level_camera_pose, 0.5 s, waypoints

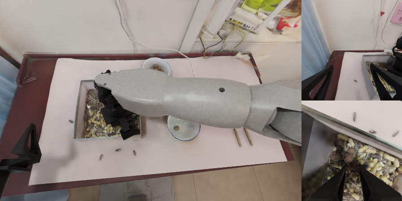R -60 546 135, 11 98 -18, -89 1 -46, 32. L -296 358 61, -7 14 99, 100 0 7, 89. Camera 603, 9 92 38, 100 -10 0
R485637284511598482411501454032 L426590265493514599600500507089

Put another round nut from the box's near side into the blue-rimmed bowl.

R485640284511598482411501454033
